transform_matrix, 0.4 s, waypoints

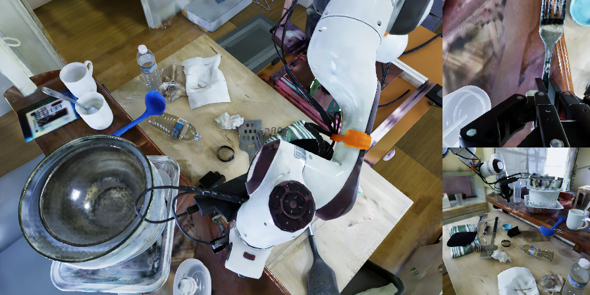R 701 174 198, 18 -17 -97, -95 21 -21, 10. Camera 784 248 917, -29 -34 -89, -75 66 0
matrix: -0.244 -0.953 0.177 0.701 -0.962 0.215 -0.170 0.174 0.124 -0.212 -0.969 0.198; gripper: 0.010

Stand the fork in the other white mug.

matrix: -0.660 -0.731 0.172 0.641 -0.743 0.669 -0.007 0.050 -0.110 -0.132 -0.985 0.292; gripper: 0.000
